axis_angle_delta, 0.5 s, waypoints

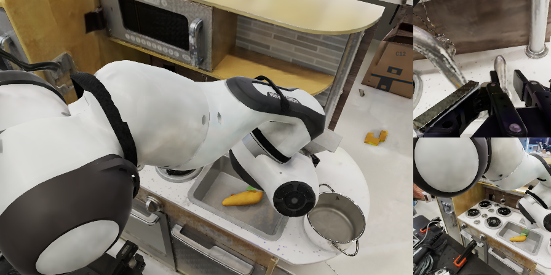R 812 -247 157, 80 24 -54, 12 -96 -25, 24. Camera 220 -361 832, 56 34 -76, 52 -85 0

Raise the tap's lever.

position: 2.1 0.6 -1.8; rotation: -0.99 -0.09 0.10 0.9; gripper: 2.5
